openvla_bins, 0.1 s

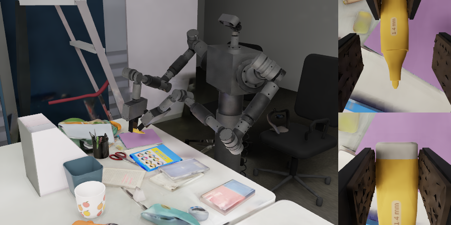R -195 87 1915, -13 90 42, 57 -28 77, 27. L -135 73 1870, -57 53 62, 57 -28 77, 46. Camera 846, 0 -94 -34

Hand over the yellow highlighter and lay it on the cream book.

128 128 128 128 128 128 67 126 131 130 127 126 127 150
